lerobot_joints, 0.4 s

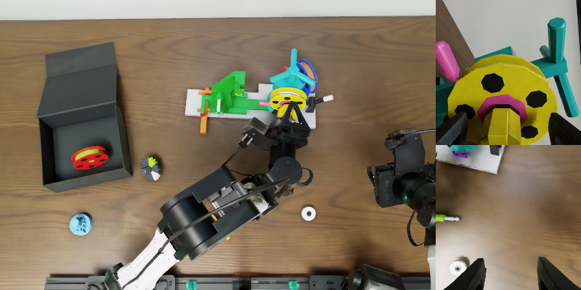R joints -16 52 50 -56 -17 -22, 234 -271 211, 56 12 -82, 19 -98 -1, 38. L joints -57 131 59 72 -49 -69, 396 -106 140, 99 -13 2, -6 -34 94, 58. Camera 42 40 915, 33 2 -94, 0 -100 -2
{"right_j1.pos": -16.4, "right_j2.pos": 52.4, "right_j3.pos": 50.3, "right_j4.pos": -56.4, "right_j5.pos": -16.5, "right_j6.pos": -22.3, "right_grip.pos": 41, "left_j1.pos": -56.6, "left_j2.pos": 130.9, "left_j3.pos": 59.4, "left_j4.pos": 72.4, "left_j5.pos": -48.7, "left_j6.pos": -68.9, "left_grip.pos": 63}

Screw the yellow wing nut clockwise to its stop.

{"right_j1.pos": -16.4, "right_j2.pos": 52.4, "right_j3.pos": 50.3, "right_j4.pos": -56.4, "right_j5.pos": -16.5, "right_j6.pos": -22.3, "right_grip.pos": 42, "left_j1.pos": -56.6, "left_j2.pos": 132.5, "left_j3.pos": 60.6, "left_j4.pos": 73.1, "left_j5.pos": -48.7, "left_j6.pos": -68.8, "left_grip.pos": 64}
